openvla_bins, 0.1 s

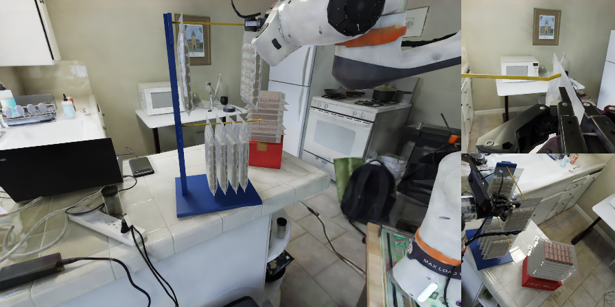R 73 -327 574, -25 -42 87, 97 -12 22, 5. Camera 466, 0 -91 -42

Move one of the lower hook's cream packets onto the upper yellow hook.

126 129 128 128 128 128 0
